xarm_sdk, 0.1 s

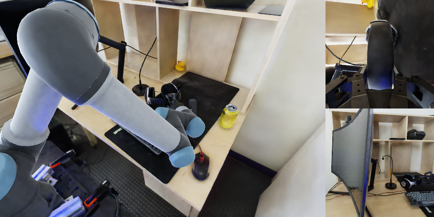R 662 -113 97, 56 78 -26, -15 -21 -97, 41. Camera 98 -471 625, 62 44 -66, 57 -82 -1
arm.set_servo_cartesian([662.1, -113.0, 97.0, -104.9, 0.2, -35.8])
arm.set_gripper_position(412)

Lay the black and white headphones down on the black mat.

arm.set_servo_cartesian([657.9, -119.2, 79.0, -105.3, 0.0, -35.8])
arm.set_gripper_position(815)
